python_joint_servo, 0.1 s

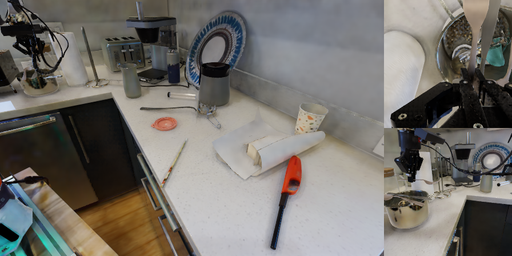R joints 36 35 28 -72 -18 114 -1, 430 635 173, 9 16 -98, -91 42 -2, 11. Camera 67 -597 405, 68 48 -55, 57 -82 0
arm.servo_j([0.635, 0.604, 0.491, -1.253, -0.309, 1.985, -0.025])
arm.gripper.move(0.011)

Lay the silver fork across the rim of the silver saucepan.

arm.servo_j([0.680, 0.732, 0.473, -1.100, -0.331, 1.953, -0.031])
arm.gripper.move(0.000)
